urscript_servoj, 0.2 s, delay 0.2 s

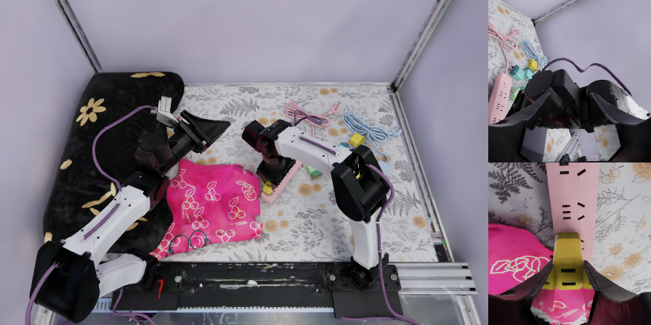R joints 42 115 90 -65 12 80, 280 -57 71, 15 -16 -98, -62 -79 3, 26. L joints -23 65 40 26 18 -66, 317 83 313, 76 -65 2, -30 -31 90, 43. Camera -178 19 964, 51 1 -86, 0 -100 -1
servoj([0.7262, 2.0140, 1.5765, -1.1400, 0.2172, 1.3960]) # right
rq_move(177) # right
servoj([-0.3979, 1.1270, 0.7055, 0.4464, 0.3189, -1.1600]) # left
rq_move(128) # left

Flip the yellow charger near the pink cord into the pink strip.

servoj([0.7276, 2.0326, 1.5901, -1.1688, 0.2188, 1.3973]) # right
rq_move(126) # right
rq_move(126) # left
